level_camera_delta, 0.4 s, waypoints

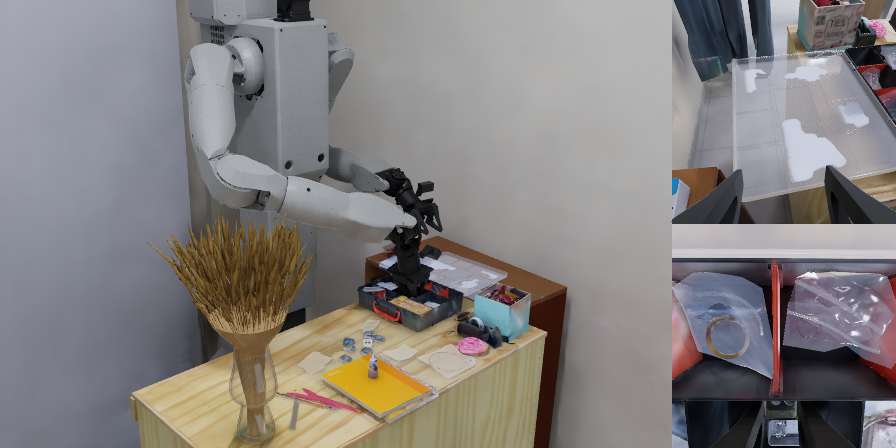R 205 853 1781, 18 97 18, 69 1 -72, 20. L 279 761 2035, 48 44 -76, -84 -1 -54, 51. Base. Camera 884, 0 34 94, 100 0 0

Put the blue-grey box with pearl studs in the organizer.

R501502502500500500516 L500500500500500500499 B500500500
